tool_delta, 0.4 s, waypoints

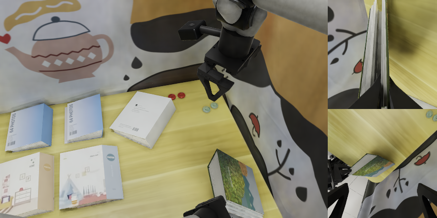R 124 426 408, -3 100 -1, 58 3 81, 89. L 140 673 240, 54 62 57, -72 69 -8, 4. Camera 791, 0 78 62, 100 0 0

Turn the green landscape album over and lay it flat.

L511503506513496490496
